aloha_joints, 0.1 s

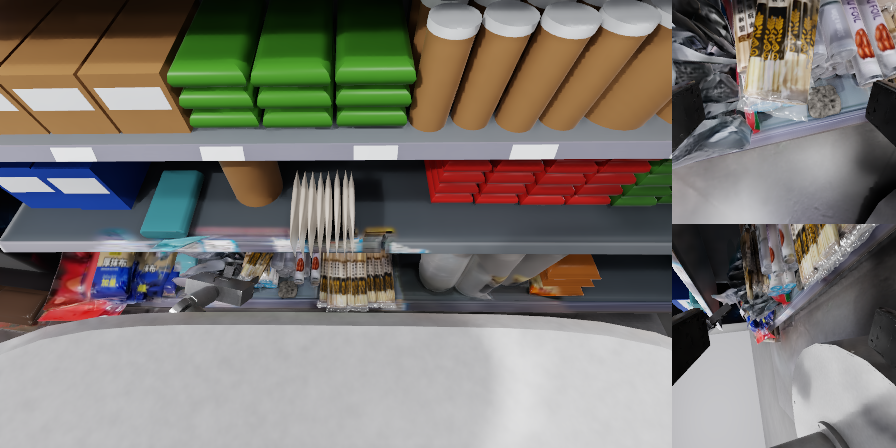R joints 107 -78 -71 16 97 77 -85, 257 -217 235, 48 82 -31, -16 -26 -95, 94. L joints -75 -84 118 -87 19 37 -27, 445 337 283, 58 -12 -81, -22 -98 -1, 94. Torso joints 155. Base. Camera 62 -1 1249, 52 3 -86, 2 -100 -3
[-1.305, -1.468, 2.061, -1.515, 0.337, 0.644, -0.476, 1.00, 1.864, -1.359, -1.239, 0.280, 1.696, 1.345, -1.486, 1.00, 0.155, 0.000, 0.000, 0.000]

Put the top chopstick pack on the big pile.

[-1.318, -1.439, 2.086, -1.553, 0.297, 0.678, -0.460, 1.00, 1.874, -1.359, -1.312, 0.283, 1.764, 1.411, -1.477, 1.00, 0.135, 0.000, 0.000, 0.000]
